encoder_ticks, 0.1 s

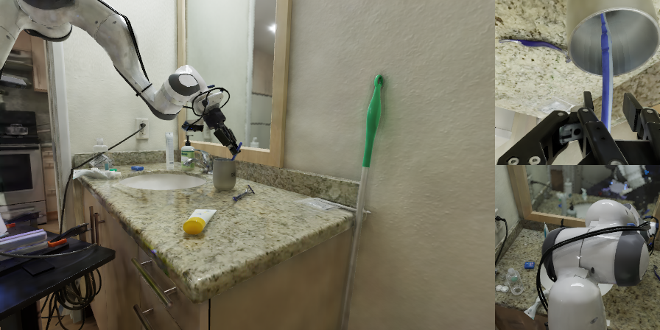R joints 0 25 -40 -113 -25 157 67, 538 -466 144, 10 -57 -81, 99 17 0, 37. Camera -269 -847 228, 91 38 -15, 39 -92 3
2050,2333,1593,757,1766,3832,2806,37

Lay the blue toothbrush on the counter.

2054,2323,1591,748,1763,3830,2806,36
